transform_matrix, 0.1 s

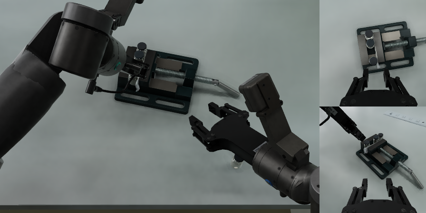R 516 -101 98, 72 55 -42, 60 -80 0, 37. L 610 30 104, 47 -20 -86, -38 -93 1, 30. Camera 155 8 735, 51 -4 -86, -1 -100 4
right matrix: 0.341 0.604 0.721 0.516 0.253 -0.797 0.548 -0.101 0.905 -0.005 -0.424 0.098; gripper: 0.037
left matrix: 0.799 -0.377 0.469 0.610 -0.317 -0.926 -0.203 0.030 0.511 0.013 -0.859 0.104; gripper: 0.030

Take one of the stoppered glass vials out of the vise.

right matrix: 0.330 0.614 0.716 0.519 0.255 -0.789 0.559 -0.090 0.909 -0.002 -0.417 0.092; gripper: 0.036
left matrix: 0.799 -0.376 0.469 0.615 -0.325 -0.927 -0.188 0.034 0.505 -0.002 -0.863 0.104; gripper: 0.029
